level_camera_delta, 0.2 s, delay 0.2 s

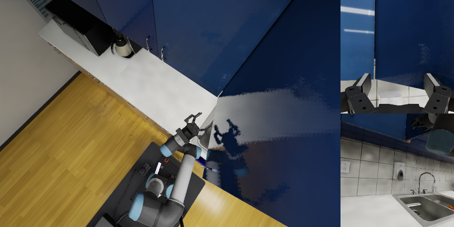R 193 861 211, 76 -31 57, 60 0 -80, 70. Camera 1445, 0 96 27, 100 0 0

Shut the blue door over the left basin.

R510498498500500500501
